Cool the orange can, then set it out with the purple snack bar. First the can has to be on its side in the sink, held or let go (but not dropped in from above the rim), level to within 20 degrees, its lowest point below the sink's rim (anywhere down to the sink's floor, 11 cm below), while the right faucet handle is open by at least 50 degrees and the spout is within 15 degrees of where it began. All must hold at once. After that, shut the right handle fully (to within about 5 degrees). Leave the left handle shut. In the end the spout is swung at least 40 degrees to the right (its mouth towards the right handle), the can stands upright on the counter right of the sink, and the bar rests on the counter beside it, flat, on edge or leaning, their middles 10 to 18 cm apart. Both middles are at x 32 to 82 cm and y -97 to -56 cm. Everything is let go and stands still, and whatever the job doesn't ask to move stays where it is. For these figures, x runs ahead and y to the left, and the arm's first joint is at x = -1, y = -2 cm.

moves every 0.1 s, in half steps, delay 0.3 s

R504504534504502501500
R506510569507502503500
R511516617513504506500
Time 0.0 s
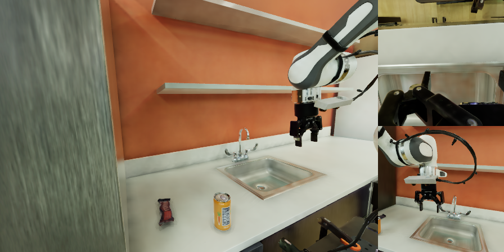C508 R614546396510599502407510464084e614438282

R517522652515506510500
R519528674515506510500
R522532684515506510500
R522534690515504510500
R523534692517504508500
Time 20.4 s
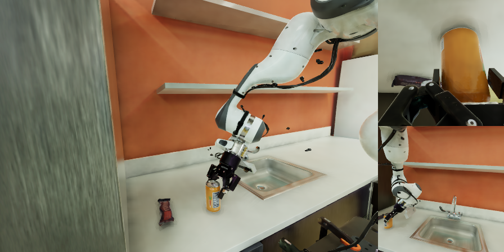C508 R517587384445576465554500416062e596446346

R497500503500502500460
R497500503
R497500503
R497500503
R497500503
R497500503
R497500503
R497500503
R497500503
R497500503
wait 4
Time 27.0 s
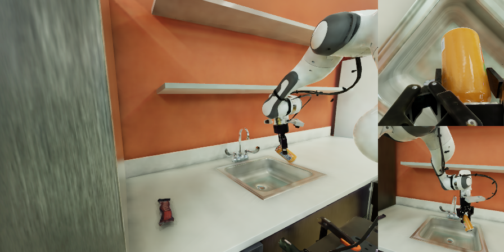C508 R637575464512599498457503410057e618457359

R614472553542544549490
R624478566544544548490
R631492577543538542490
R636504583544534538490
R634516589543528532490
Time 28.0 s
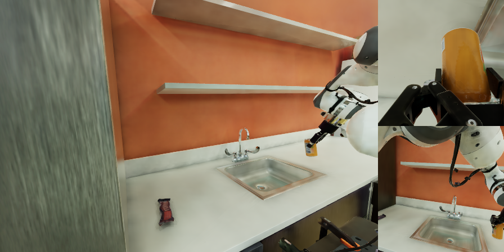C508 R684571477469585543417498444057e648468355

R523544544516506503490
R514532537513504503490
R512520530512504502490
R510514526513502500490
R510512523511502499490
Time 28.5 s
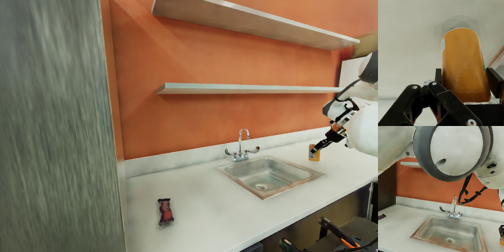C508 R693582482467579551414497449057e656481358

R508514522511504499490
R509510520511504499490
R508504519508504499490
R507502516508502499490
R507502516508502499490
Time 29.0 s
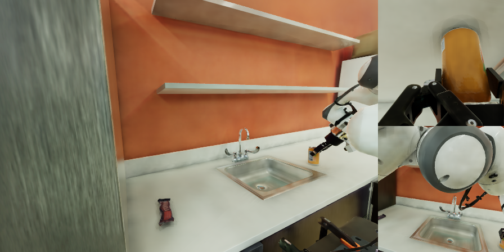C508 R693586483466579552414497449057e657485359

R506502515508502499490
R506502515508502499490
R504502514507502498490
R502502510
R501500506
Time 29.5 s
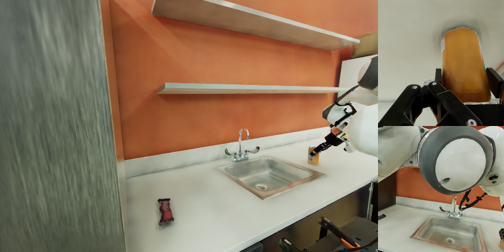C508 R694586484467578553414498449057e657486359

hold
hold
hold
hold
R501498498500500500527
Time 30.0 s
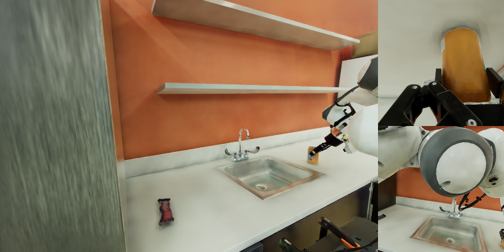C508 R694587486467576556414500450057e658487360

R501498496500500500527
R501496496500500500527
R502496494499500502520
R507484485499500502511
R509474476
R517452460
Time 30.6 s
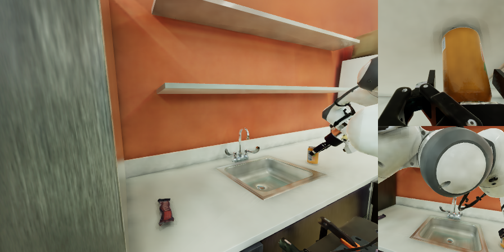C508 R695586486468576556414500450077e658487360

R521432445
R521410429
R516396416495496503500
R479396417493494502500
R443402421490492502500
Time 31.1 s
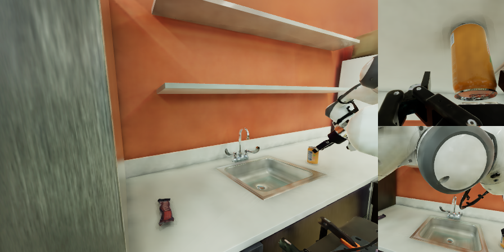C508 R700581485470575558413502451084e658484358

R380444445489492501500
R334482467486490499500
R307516481484492497500
R304532489484494495500
R309534493484496495500
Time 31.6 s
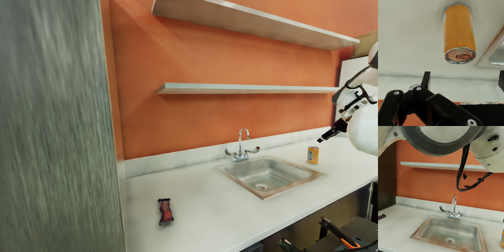C508 R696564480468575558414502449084e654471352

R318530490484498495500
R325526491485498496500
R330524492487500494500
R334524495487500494500
R338524501485498493500
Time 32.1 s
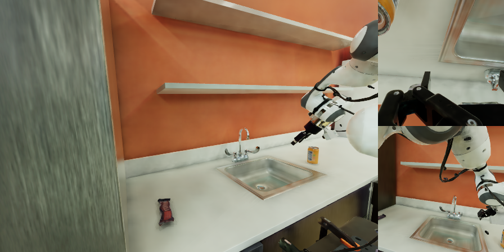C508 R663568485466578552418501443084e644465355

R364528509488498493500
R395532519489500491500
R430542533491502492500
R450552550492502494500
R468552556494504495500
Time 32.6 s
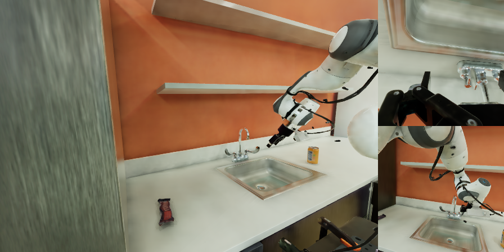C508 R626573491465581547420500440084e632464362

R478550559495504496500
R487544551495504496500
R492536545495502496500
R510526536495506496500
R525520530495508496500
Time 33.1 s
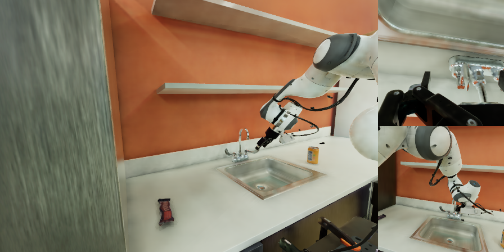C508 R613579499466582546420500440084e626470369

R546514526495514496500
R561510523494518498500
R570510531494524498500
R573508540494528498500
R567510554493532497500
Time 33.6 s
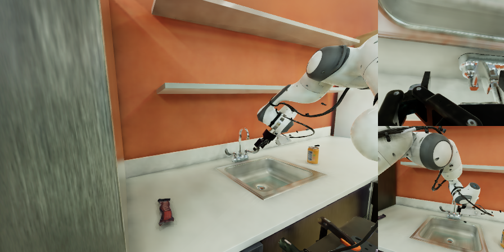C508 R614582506468582547417500444084e624476374

R563510566494534495500
R549510567494532495500
R536512564495530496500
R526512554494524498500
R521512545494520498500
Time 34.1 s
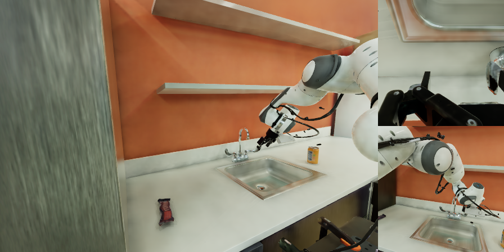C508 R625582514476582552409499459084e623481377

R517512529494512498500
R516512515494508498500
R516512505493504497500
R500500500500500500500
hold
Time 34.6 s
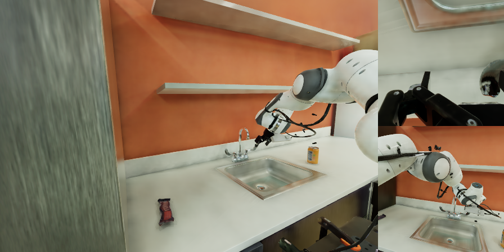C508 R627582523483582555405500470084e619489381

R500500497
hold
R509482469
R518466440
R524446404
R527432368
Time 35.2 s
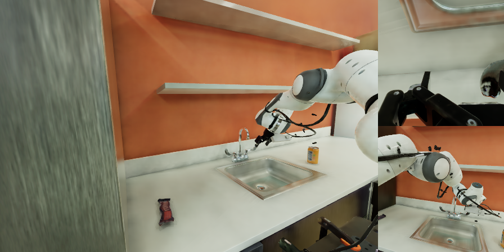C508 R627582523483582555405500470084e619488380

R509424338490500500500
R487422318488500498500
R449428308484500497500
R418436301483502496500
R397446309481504495500
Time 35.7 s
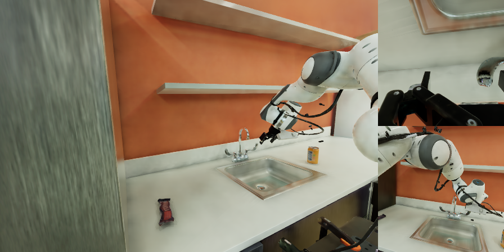C508 R632573513483580557404500472084e621475373

R386452319481508495500
R384462348484508495500
R388470371485508493500
R401480416487508494500
R412488450488508493500
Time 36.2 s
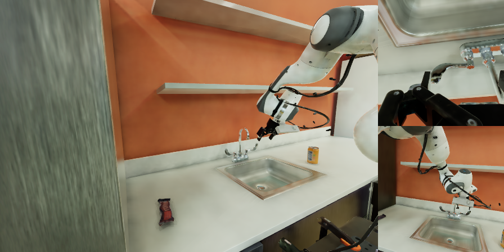C508 R617563491483584552404499471084e615455359

R441494496491508495500
R466500529493506497500
R488504544493506497500
R500510551493504497500
R514516550493504497500
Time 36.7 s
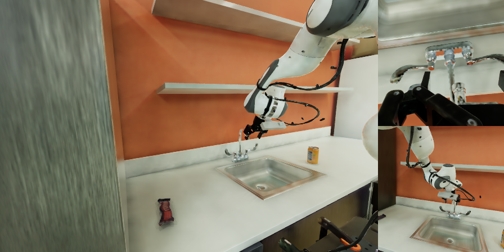C508 R593557481486586548404499474084e603448351

R522516546493504497500
R538516536493504497500
R550514527493502497500
R563512520491502498500
R576510514491500498500
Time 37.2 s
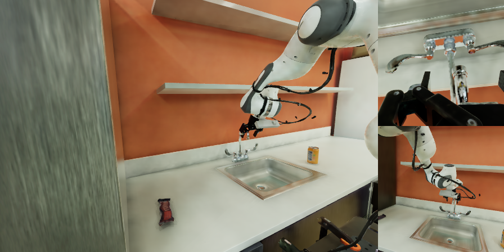C508 R591557490487586549403500475084e602452356

R584510516493500497500
R585510519493498497500
R579510530493498499500
R578510540493498499500
R572510550
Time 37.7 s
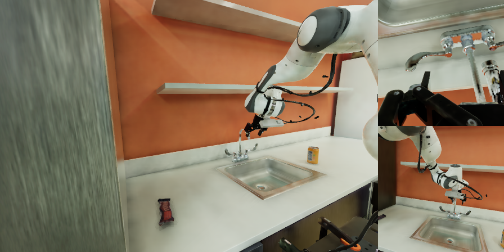C508 R601557495488587549403500477084e604454359

R566512558
R547512543
R534512528
R523512513
R517510501
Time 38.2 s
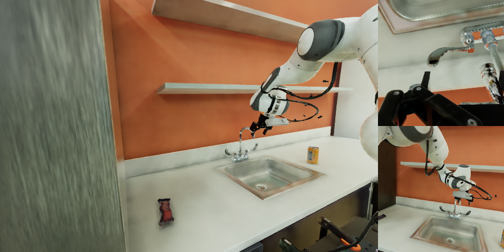C508 R613557503489587548403500476084e609459364

R515508497
R517508495
R517508495
R517506495
R514506496
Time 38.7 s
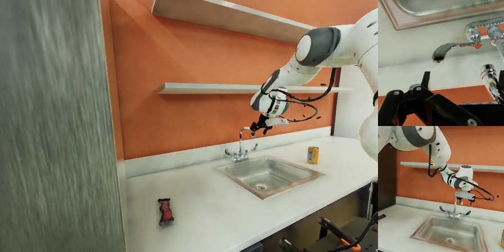C508 R614557506488587547403500476084e610462366

R511504496
R508502496
R507500498
R504500498
R504498498
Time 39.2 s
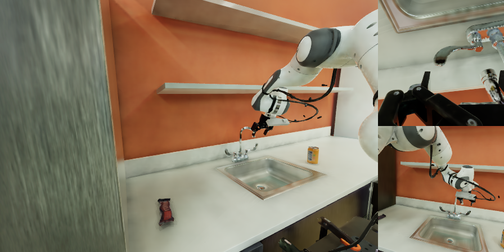C508 R615558506488588546403499476084e611463367

hold
hold
R496498499
R493498499
R490498500
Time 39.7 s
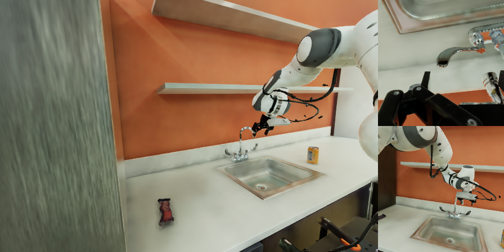C508 R617559505488588545403500476084e611463367

R490498500
R496498463
R500498426
R507498383
R510494347
R496492323
R482492311497498500500
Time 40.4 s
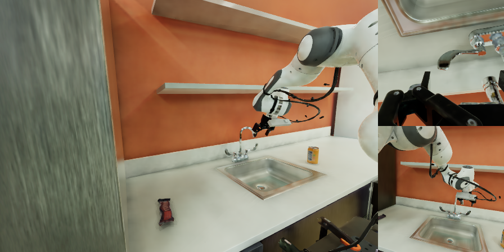C508 R617559504489588545403500476084e611462366

R446498305491498498500
R417504306485498496500
R390510314483500496500
R378512323479500494500
R377514334481502492500
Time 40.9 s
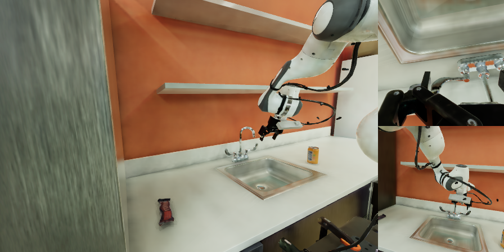C508 R616561478489590542403500475084e610448351

R377514343481504492500
R376514351481504495500
R373512357481504495500
R370510368483504496500
R364510376485504496500
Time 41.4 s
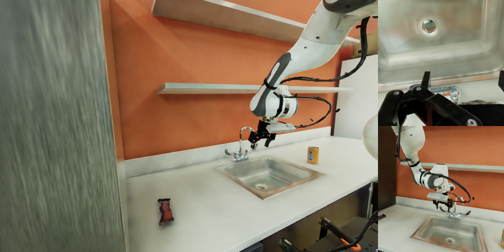C508 R590565451492595530404500474084e603440337

R359508385485504496500
R356510389488502496500
R355510396488502496500
R357510401488504496500
R357512403488504496500
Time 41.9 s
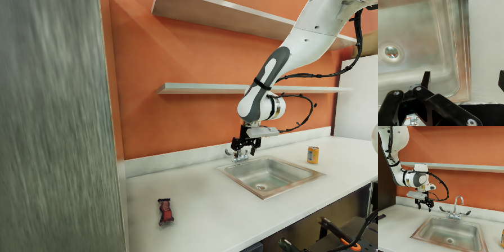C508 R562569431494598520404500474084e597438329

R355512409490504497500
R350516415490502497500
R346520420488502496500
R344524423487502494500
R341526426487504494500
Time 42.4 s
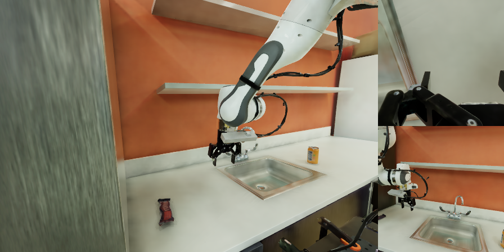C508 R535571414496599515404500474084e592438327

R338526427487504494500
R337528428487504494500
R335528427488502496500
R335530427488502496500
R356528436488502496500
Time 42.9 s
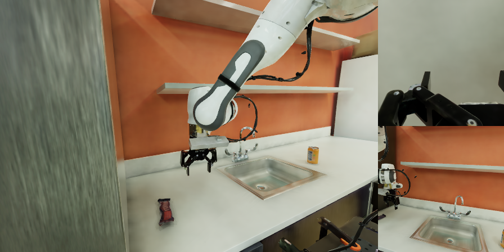C508 R503573396498600508404500474084e582442332

R376526447488504496500
R420520469491504495500
R456514488494502495500
R483508499
R494504501
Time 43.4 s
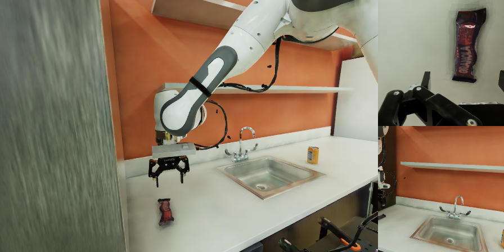C508 R476577383499600503404499474084e569449338

hold
R501502496
R499502494
R498502496
R498502496
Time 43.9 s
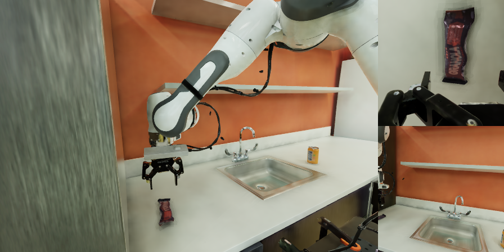C508 R472578383500600501403500474084e566452340

hold
hold
hold
hold
hold
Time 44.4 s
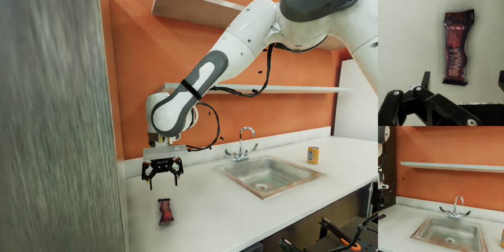C508 R472578382501600501403501474084e566453340

R504532495502502501500
R505566491500504503500
R503590490
R503606490500504503500
R501596496
R500580500
R497558503
R497542507503500505500
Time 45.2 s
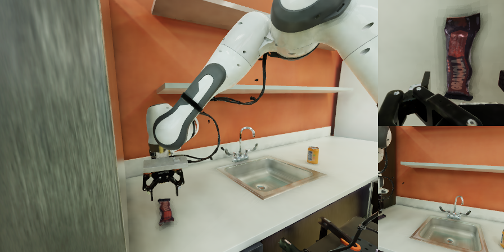C508 R473590380502600499403502476084e563457343

R495524509505500504500
R494512511505500504500
R494504511505500504500
R492500509505500504500
R495502509505500504500
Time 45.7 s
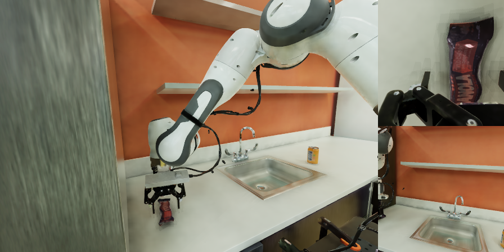C508 R474600379502600499403502477084e559462346

R495502509505500504500
R498502506
hold
hold
R504502498
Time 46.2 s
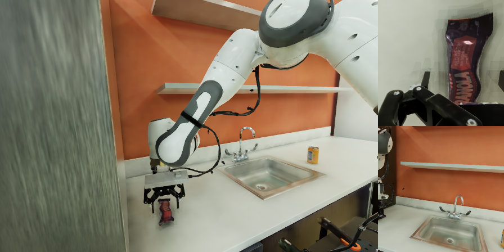C508 R473600380501600500403501476084e558462346

R504500498
R505500497
R504500498
R504498498
hold
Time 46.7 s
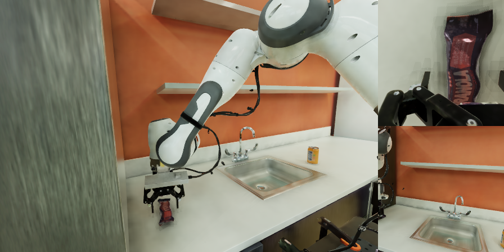C508 R472600381500600501403500476084e558462346

hold
hold
hold
hold
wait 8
R500500497500500500460
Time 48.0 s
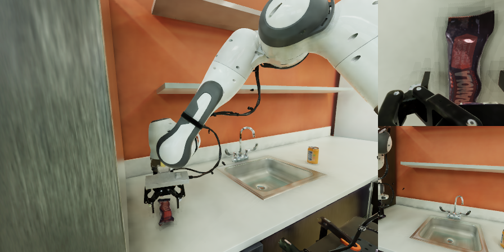C508 R473600381500600501403500477084e558462346

R500500497500500500460
R500500497499500502460
R498500496499500502460
R498500496499500502460
R498500496500500500460
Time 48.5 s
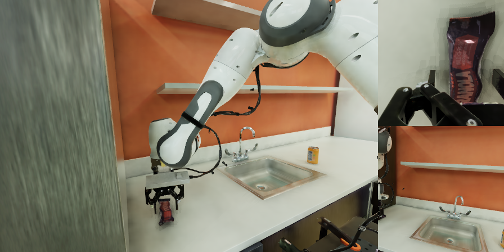C508 R473600381500600501403501477067e558461345

R500500497500500500460
R498500496500500500460
R498500496500502500460
R500500497500502500460
hold
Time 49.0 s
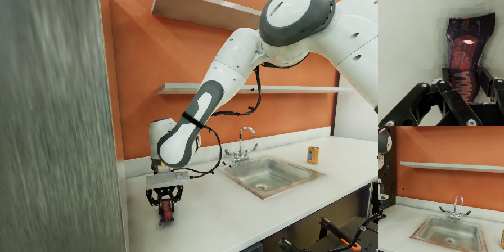C508 R473600381500600501403500476041e558461345

R504466501
R510432503
R535400510498504499490
R563382514497508497490
R612400526497514497490
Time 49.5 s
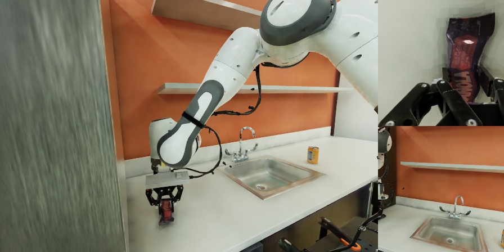C508 R473599380500600501403500477041e560460345

R651428532497520497490
R680460534497524497490
R687480535497526497490
R685488538498528499490
R679490539499528502490
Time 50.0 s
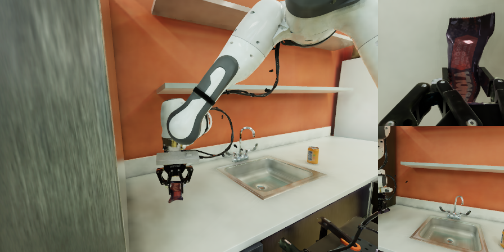C508 R486583386499600502401500487041e571449339

R675488540500528503490
R671486542500528503490
R670486544500528503490
R667486544502528504490
R666486546502528504490
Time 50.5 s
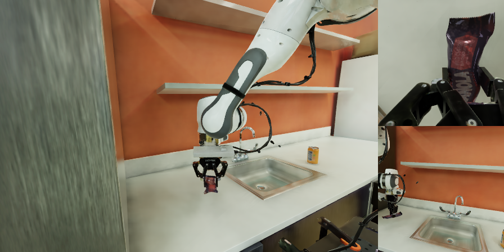C508 R521583394502600500400502508041e584441332

R664486545502528504490
R663486546502528504490
R662486548502526504490
R662488550502526504490
R664488552502526504490
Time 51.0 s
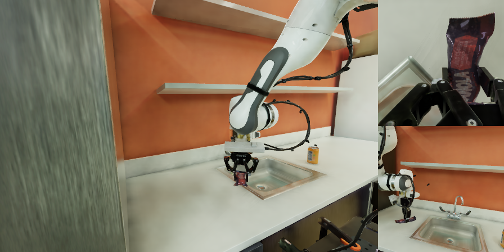C508 R551582402502600500404502528041e593438327

R662488553502528504490
R661490555502528504490
R663490556500528503490
R663490562502528501490
R664492567500528503490
